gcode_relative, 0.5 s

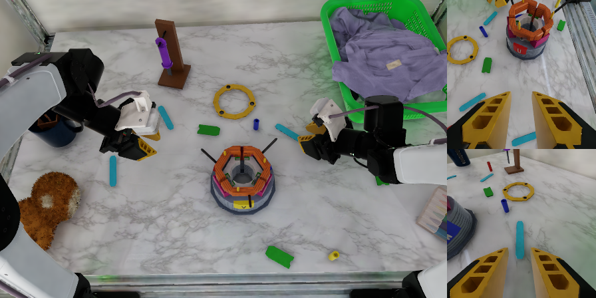R 365 -155 35, 51 67 -54, 79 -61 0, 31. L 303 176 118, -12 -66 -74, -99 12 6, 28. Camera -4 8 696, 45 4 -89, -1 -100 -5

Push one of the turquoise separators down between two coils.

T1 G91 G1 X-0.1 Y-0.8 Z-0.2 A-0.2 B0.0 C0.0 S31.0
T2 G91 G1 X-1.0 Y-0.2 Z0.2 A0.0 B0.0 C-0.1 S28.9
